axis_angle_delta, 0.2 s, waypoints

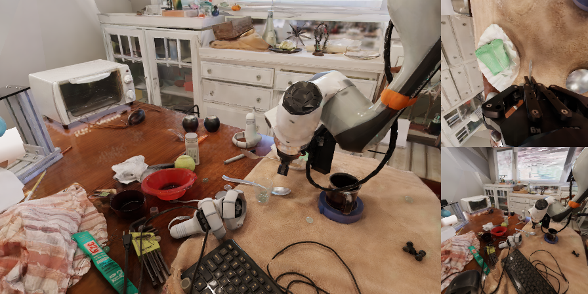R 570 -134 58, 19 -55 -81, -9 82 -57, 3. Camera 386 533 512, 45 -73 -51, -86 -52 -1

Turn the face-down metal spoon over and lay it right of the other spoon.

position: 1.2 -0.1 -2.4; rotation: -0.55 -0.38 0.74 1.6; gripper: 0.0
